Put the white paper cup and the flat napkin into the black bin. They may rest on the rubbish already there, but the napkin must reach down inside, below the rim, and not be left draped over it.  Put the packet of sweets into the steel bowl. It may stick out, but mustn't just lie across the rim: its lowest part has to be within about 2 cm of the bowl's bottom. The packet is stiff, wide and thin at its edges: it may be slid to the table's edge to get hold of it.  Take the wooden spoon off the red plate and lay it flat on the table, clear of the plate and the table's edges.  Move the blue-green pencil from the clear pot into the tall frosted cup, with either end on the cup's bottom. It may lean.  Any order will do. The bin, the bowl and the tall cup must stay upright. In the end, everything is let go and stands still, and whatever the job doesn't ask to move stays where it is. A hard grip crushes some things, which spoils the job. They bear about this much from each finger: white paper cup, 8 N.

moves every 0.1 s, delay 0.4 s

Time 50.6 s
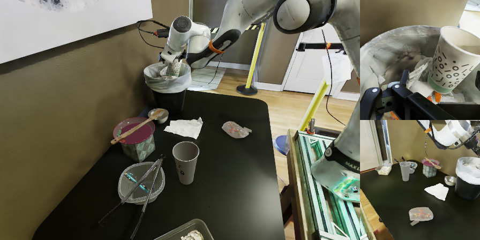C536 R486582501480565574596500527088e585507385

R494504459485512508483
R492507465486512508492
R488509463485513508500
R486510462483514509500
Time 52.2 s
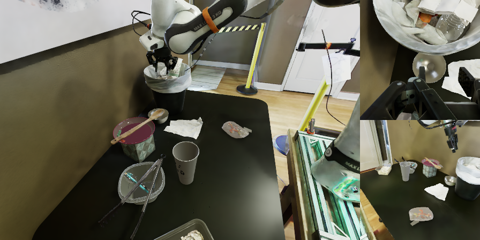C536 R477580454487589543597521487050e589495373

R473512475487515504500
R471513472486516503500
R471515470485517503500
R472515472486516503500
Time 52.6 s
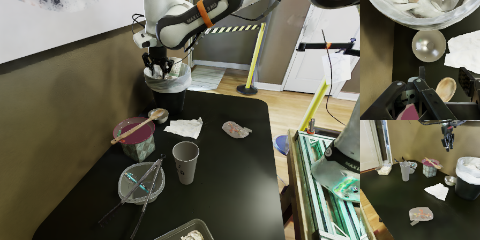C536 R474581443489594532594520472050e588497372

R471519471487515502500
R471523469487515502500
R472525470488514501500
R472530470489513501500
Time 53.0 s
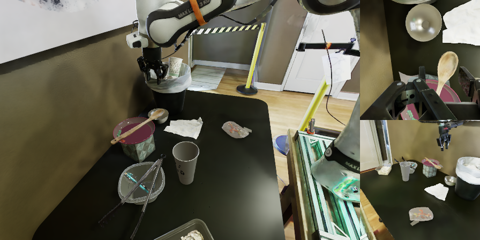C536 R470583432491598520589517457050e584500372

R473533471491512501500
R475531476492510501500
R478532480494508501500
R479531484495507501500
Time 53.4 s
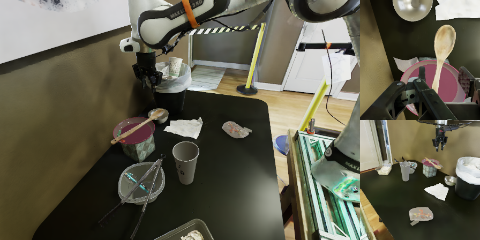C536 R465588422493599511583511446050e581503372

R480529487496506502500
R481523492497506503500
R481521495498505503500
R482519497498505504500
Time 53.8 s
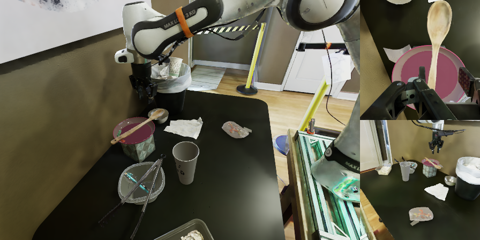C536 R462597413495600505580507441050e577507371

R482518498498505504500
R483517498498504504500
R485514500498504503500
R485514500499504503500
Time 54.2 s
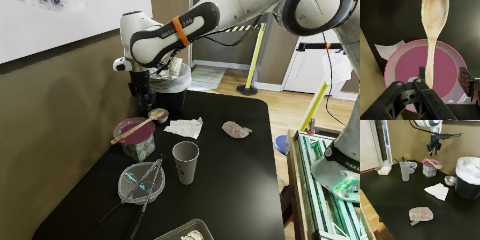C536 R461602409496600503579505439050e575510370

R485514500499504503500
R485514500499504503500
R485514500499504503500
R485514501499504504500
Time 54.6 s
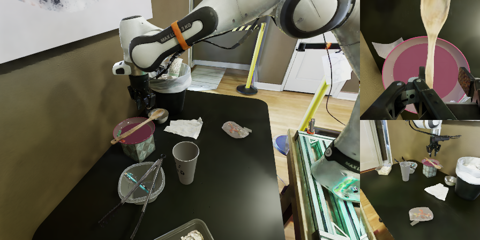C536 R460605407496600503579505439050e574511370

R486512502499504504500
R487510503499504503500
R488509503499504503500
R488508503499504503500
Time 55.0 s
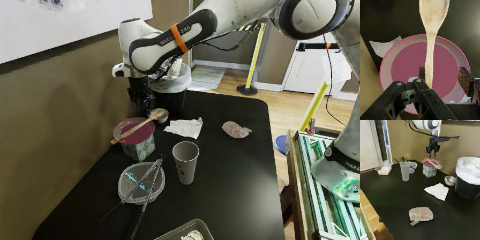C536 R460607406496600503579505439050e574512370

R488508503499504503500
R489507503499504502500
R492505504500503502500
R494502504
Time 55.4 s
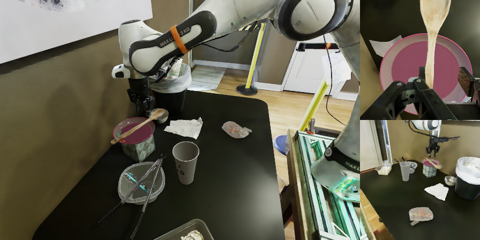C536 R459608406496600503579505439050e573512370

R496500503
R498499501
hold
hold
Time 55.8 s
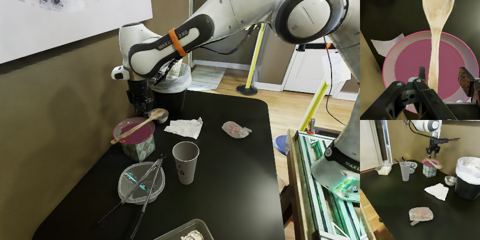C536 R457610406494600502577506436050e572514370

R502500500
R503500500
R503500500
R503500499
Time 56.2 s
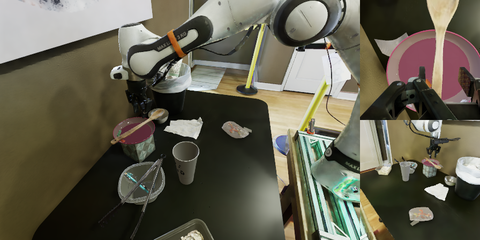C536 R456610407493600502576507436050e572515370

R502500499
R502500499
R502500499
R502500499
R502500499
R502500499
R502500499
R502500499
R502500499
R502509499
R502519500
R502525500500499499500
R499527501
R496523503
R494519504
R494515504501499503500
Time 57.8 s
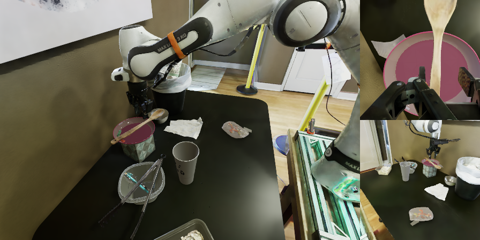C536 R457612406494600502576506436050e572515370

R493512504501499503500
R494509504501499503500
R494509504501499503500
R494509504
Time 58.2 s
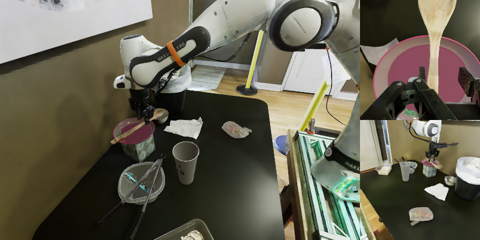C536 R458619406496600501577504436050e570518371

R495508504
R495507505
R495507505
R495505505
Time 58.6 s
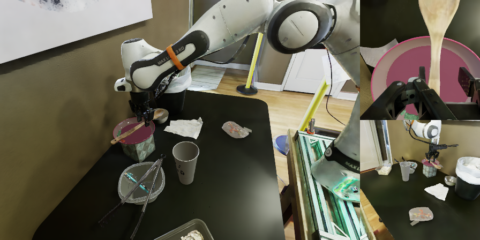C536 R458622406496600501577504436050e570519371

R495504505
R495503505
R495502505
R496502504501499502460
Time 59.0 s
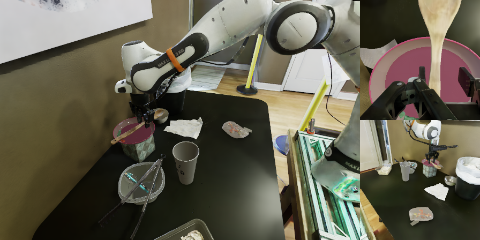C536 R458623406496600501577504436050e570519371

R498501503501499501460
R499501501500499500460
R500500500500499500463
R500500500500499500472
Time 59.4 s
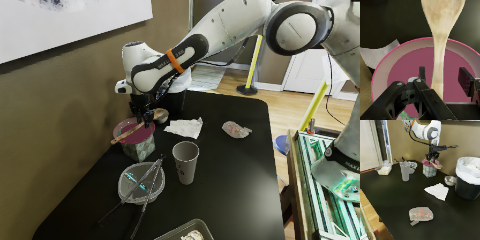C536 R457624406494600501576505436048e569520371

R500499500500499500481
R500499500500500500484
R500499500500500500485
R500499500500500500485
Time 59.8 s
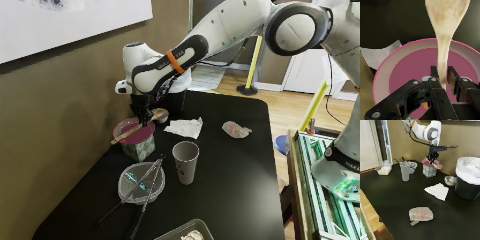C536 R457624407493600502577506436018e569520371

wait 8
R500488500
R501475500
R514469497500507499490
R529466494500513499490
R533474492499513497490
R544484490499517497490
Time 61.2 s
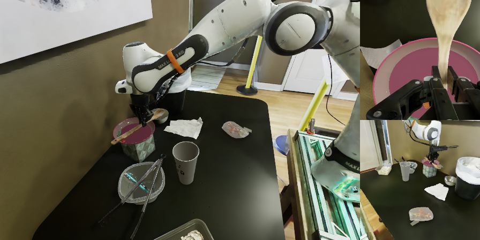C536 R456624407493600502577506437016e570519371

R551492489499521497490
R548497490500520498490
R552498489500521499490
R555497488500523499490
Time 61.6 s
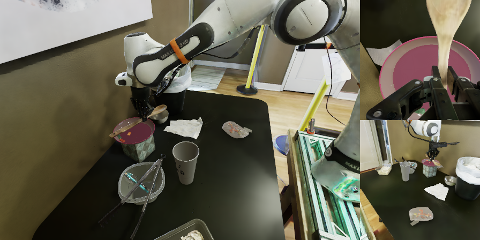C536 R459616406492600502572507431016e573513370

R550496489500521499490
R552495488499523500490
R554494487499524500490
R548495488499522500490
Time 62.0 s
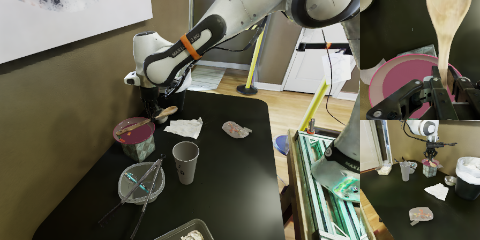C536 R470616404495600503559506419016e579504368

R550495487499523500490
R552494487499525501490
R546495488499522501490
R549494487499523501490
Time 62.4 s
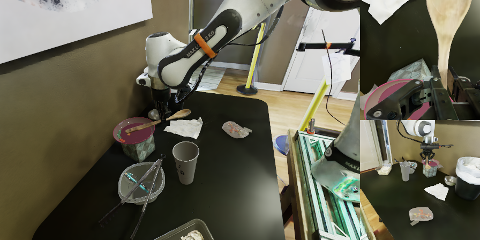C536 R482616402497600505543506410016e585496365

R551494487499525501490
R545494488499522502490
R547496488500523502490
R549498488500524502490
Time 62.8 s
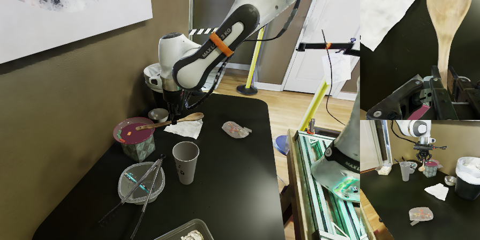C536 R494616400498600505525506403016e592490362

R544499490500522501490
R543507490500521501490
R542514491501522501490
R540518492501521501490
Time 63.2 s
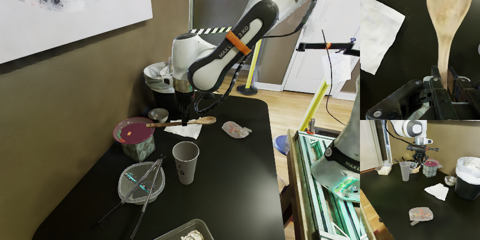C536 R506616397499600506505506400016e599485359

R534528494501518501490
R527534496501516501490
R521540498501514501490
R514534500501511500490
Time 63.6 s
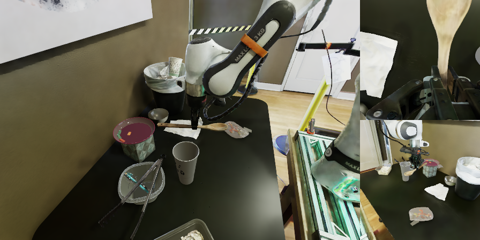C536 R517620394499600506486506401016e603482358

R509538502501510500490
R506542503501509500490
R505546503501509500490
R504548503501508499490
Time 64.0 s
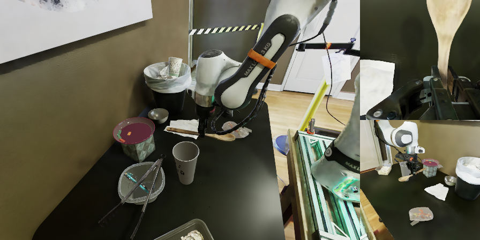C536 R525629392499600506474505404016e602483358

R503545504501507499490
R500538504501507500490
R497526506501506500490
R496521506501506500490
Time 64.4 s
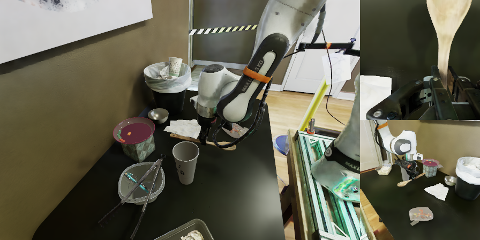C536 R527641391499600506469506405016e595487359

R495517506500505500490
R495516506500505500490
R496516505500505500490
R496512505500505501490
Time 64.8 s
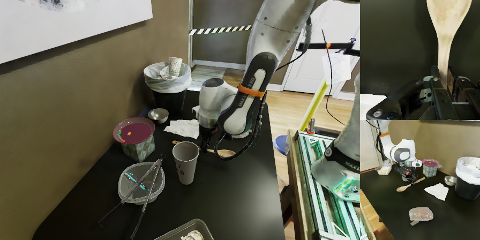C536 R529651391500600507467506406016e588493361

R496512505500505501490
R496512505500505501490
R497512505500505500490
R497511505500505500490
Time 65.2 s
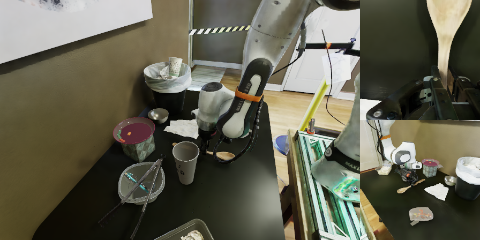C536 R528655391500600507467507406016e585495362

R497511506500505500490
R496508506500505500490
R496506505500505500490
R497504505500506501490
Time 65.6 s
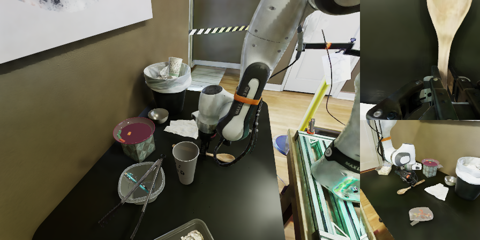C536 R528658391500600507467507406016e583497362

R497503505500506501490
R498503505500505501490
R498503505500505500490
R498503504500504500525
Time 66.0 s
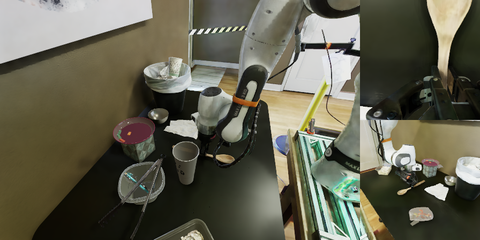C536 R528659391500600507467507406016e582498362

R498503504500503500525
R500502503500502500524
R501501502500501500516
R501500501500500500508
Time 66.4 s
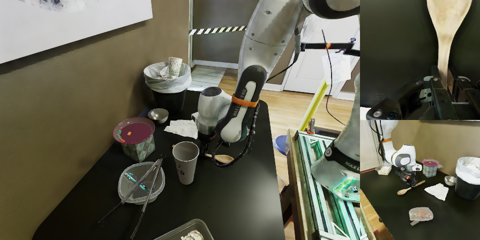C536 R528659391500600507465506407016e582499363

hold
hold
hold
hold
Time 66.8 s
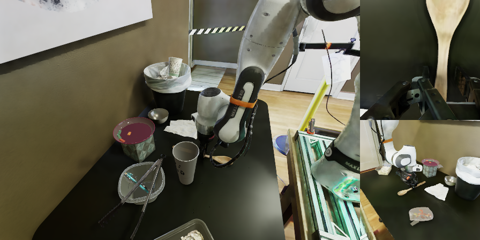C536 R527660392500600507462506408041e581499363

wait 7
R501484500
R501469500
R498449501
R499434500
R493425500
R487422499500499498500
R476426501500500499500
R467431503
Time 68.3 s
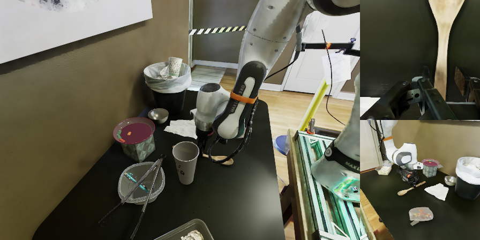C536 R524654393498600507462506408041e584496362

R459436505501501499500
R454440506
R449446500501503499500
R445450495501503499500
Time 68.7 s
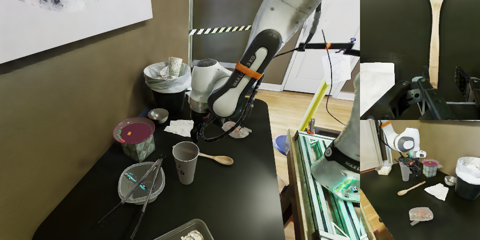C536 R517633394496600507461505408041e595487359

R449463486501503499500
R452474480501503499500
R456485476500503498500
R468495481500502497500
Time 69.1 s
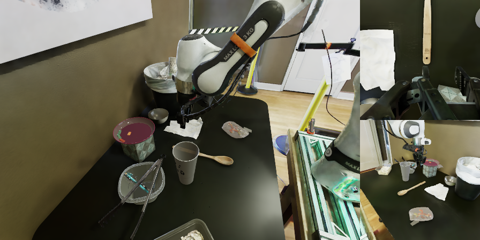C536 R503614396494600507461504408041e599484357

R469500479500502497500
R468502475501503498500
R464501470501503498500
R471501474501502498500
